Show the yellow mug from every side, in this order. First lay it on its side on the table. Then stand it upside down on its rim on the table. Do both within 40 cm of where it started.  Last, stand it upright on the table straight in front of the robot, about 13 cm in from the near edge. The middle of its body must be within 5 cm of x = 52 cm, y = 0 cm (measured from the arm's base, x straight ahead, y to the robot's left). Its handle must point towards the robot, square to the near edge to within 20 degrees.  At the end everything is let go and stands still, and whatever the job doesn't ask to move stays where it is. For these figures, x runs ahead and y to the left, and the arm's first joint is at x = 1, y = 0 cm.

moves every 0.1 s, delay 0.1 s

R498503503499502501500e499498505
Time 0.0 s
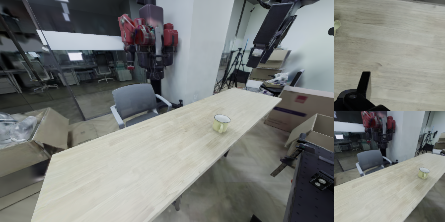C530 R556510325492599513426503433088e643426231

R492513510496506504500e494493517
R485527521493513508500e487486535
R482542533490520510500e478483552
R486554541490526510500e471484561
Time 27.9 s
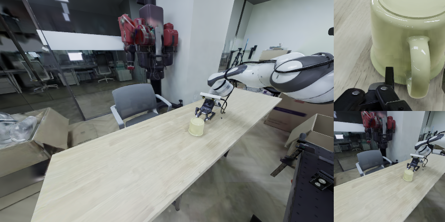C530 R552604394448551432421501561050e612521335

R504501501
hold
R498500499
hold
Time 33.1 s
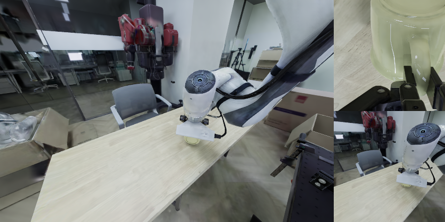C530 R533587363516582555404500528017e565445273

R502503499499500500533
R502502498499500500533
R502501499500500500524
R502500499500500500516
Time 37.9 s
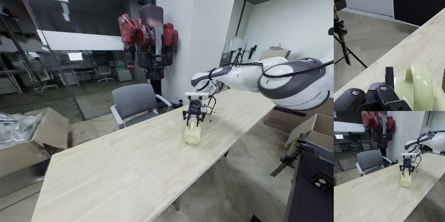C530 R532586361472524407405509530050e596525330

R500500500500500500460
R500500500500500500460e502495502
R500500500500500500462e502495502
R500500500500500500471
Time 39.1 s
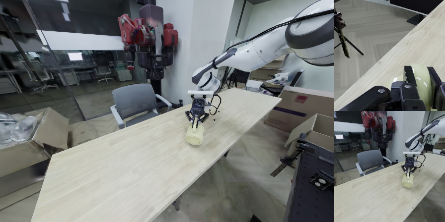C530 R532583355474540412405508532016e603488334

R498502498513493497490
R501501499514493497490
R501499499514492497490
R501502498514491498490
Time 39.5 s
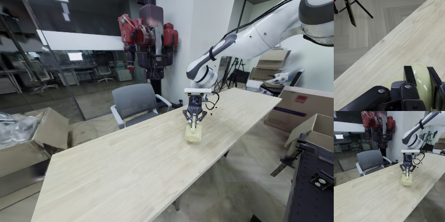C530 R532584355485558420403506522016e599476330

R501505497514491498490
R503507494514491499490
R504506491514491499490
R505506488514491500490
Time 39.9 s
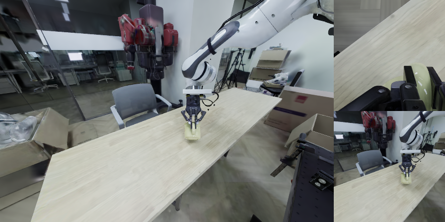C530 R532587353497573432401504510016e596465325

R506506487515490500490
R507506485515490500490
R507506486515489501490
R508507487514489502490
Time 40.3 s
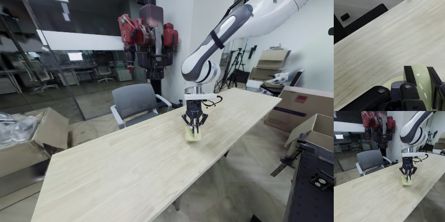C530 R534590348505586449400502494016e595454317

R510507489514489502490
R511508490515489503490
R512508490515489503490
R513508491514489504490
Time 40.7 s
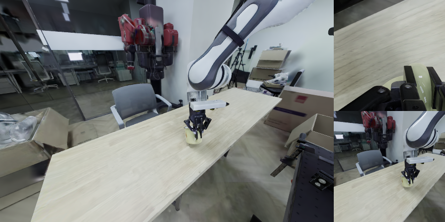C530 R538593344508595469403501478016e595445309

R513508493514489504490
R513509495514488505490
R514510495514488505490
R514510497514488506490
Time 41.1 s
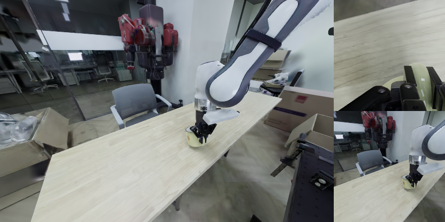C530 R543597341505599489408500461016e595441304

R514509499513489507490
R509505500508493504490
R507504501507495503490e491500494
R505503503507494503490
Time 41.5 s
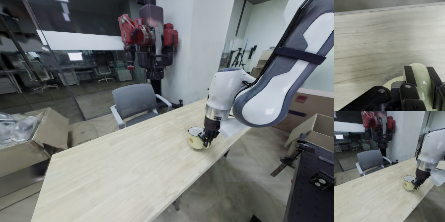C530 R547600341499600502414500449016e593440302

R506505500507494505490
R507506500505495504490
R504503503503497502490
R503503501503497502490
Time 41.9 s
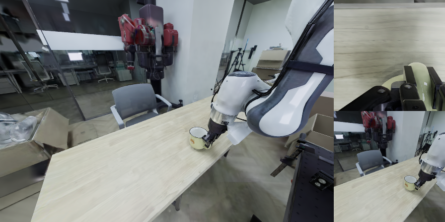C530 R549602341493599509418499443016e589441301

R504504501504496503490
R504505501505496503490
R502503500503498502490
hold
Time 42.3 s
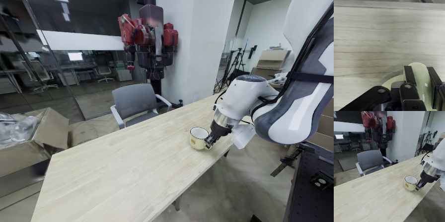C530 R550604341489598514421500439016e586443300

hold
hold
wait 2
R500500500500500500540
R500500500500500500540
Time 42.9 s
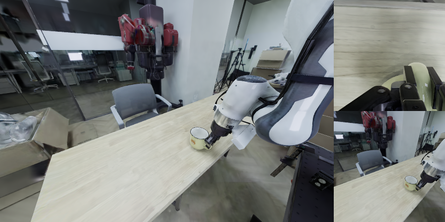C530 R550604341489598514421500439017e585443300

R500500500500500500540
R501500500500500500540
R501493499500500500540
R501485499500500500540
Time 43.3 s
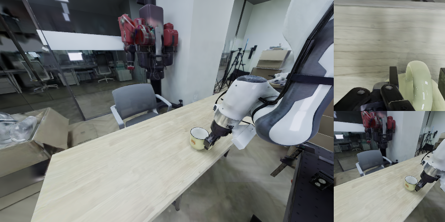C530 R550603342488598514421499439052e587441298

R502470497499500499537
R504460496499500499527
R505456496500499499519
R505458494500499500510
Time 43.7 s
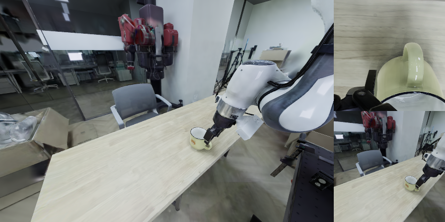C530 R551588341489598515421500439087e598432291

R503460493
R504459495
R503476495
R500494495
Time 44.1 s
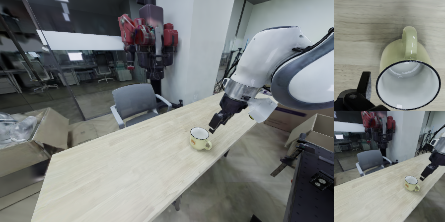C530 R552572339489598515421500439088e608424280

R499505499
R500503502
hold
hold
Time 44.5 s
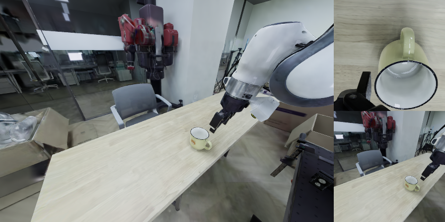C530 R552574339488598514421499439088e608423278

hold
hold
hold
hold
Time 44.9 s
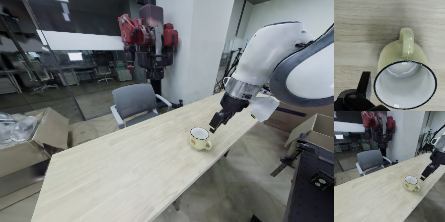C530 R552574339488598514421499439088e608423278

hold
hold
hold
hold
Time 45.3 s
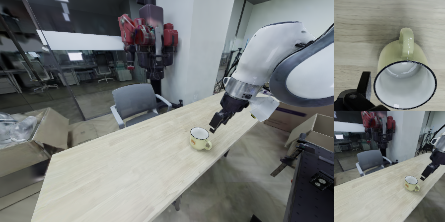C530 R552574339489598514421499439088e608423278

hold
hold
hold
hold
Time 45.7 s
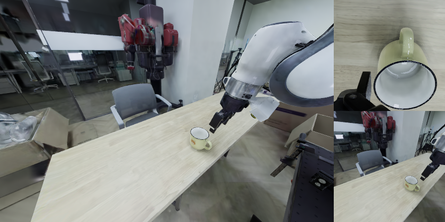C530 R552574339489598514421499439088e608423278

done
